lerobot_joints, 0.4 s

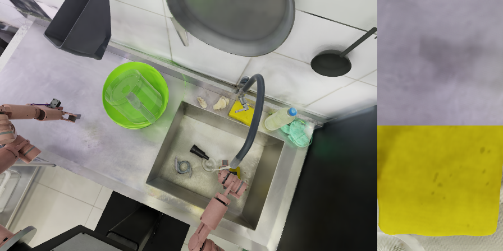R joints -73 115 123 -81 -31 79 56, 416 -329 18, 9 -19 -98, -92 -39 -1, 81. L joints -110 -74 101 -141 -30 135 -50, 386 439 291, 28 -1 -96, 0 -100 1, 81. Camera 357 -134 1175, 19 8 -98, 38 -92 0
{"right_j1.pos": -72.7, "right_j2.pos": 115.1, "right_j3.pos": 122.9, "right_j4.pos": -81.5, "right_j5.pos": -31.0, "right_j6.pos": 79.1, "right_j7.pos": 55.9, "right_grip.pos": 99, "left_j1.pos": -110.4, "left_j2.pos": -74.5, "left_j3.pos": 101.1, "left_j4.pos": -141.5, "left_j5.pos": -30.3, "left_j6.pos": 135.0, "left_j7.pos": -49.9, "left_grip.pos": 100}

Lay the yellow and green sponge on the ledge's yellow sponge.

{"right_j1.pos": -72.9, "right_j2.pos": 114.4, "right_j3.pos": 121.8, "right_j4.pos": -80.7, "right_j5.pos": -30.4, "right_j6.pos": 79.0, "right_j7.pos": 57.0, "right_grip.pos": 30, "left_j1.pos": -110.4, "left_j2.pos": -74.5, "left_j3.pos": 101.1, "left_j4.pos": -141.5, "left_j5.pos": -30.3, "left_j6.pos": 135.0, "left_j7.pos": -49.9, "left_grip.pos": 100}
